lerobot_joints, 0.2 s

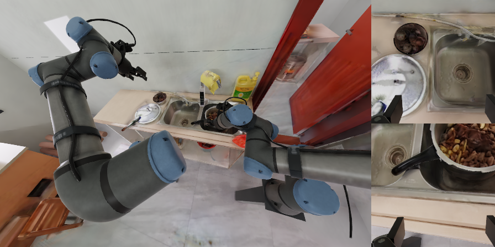R joints -7 -79 -134 -36 69 75, 281 -4 174, 41 27 -87, 11 -96 -25, 87. L joints -44 -53 -110 -86 71 40, 367 464 431, 49 2 -87, 2 -100 -1, 87. Camera -116 -3 746, 53 26 -80, 26 -96 -14
{"right_j1.pos": -7.2, "right_j2.pos": -79.1, "right_j3.pos": -134.0, "right_j4.pos": -36.2, "right_j5.pos": 68.5, "right_j6.pos": 74.7, "right_grip.pos": 100, "left_j1.pos": -44.1, "left_j2.pos": -52.8, "left_j3.pos": -109.5, "left_j4.pos": -85.7, "left_j5.pos": 70.8, "left_j6.pos": 40.2, "left_grip.pos": 100}

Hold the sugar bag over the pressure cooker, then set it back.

{"right_j1.pos": -20.0, "right_j2.pos": -72.4, "right_j3.pos": -141.0, "right_j4.pos": -37.3, "right_j5.pos": 66.9, "right_j6.pos": 63.6, "right_grip.pos": 100, "left_j1.pos": -44.1, "left_j2.pos": -52.8, "left_j3.pos": -109.5, "left_j4.pos": -85.7, "left_j5.pos": 70.8, "left_j6.pos": 40.2, "left_grip.pos": 100}
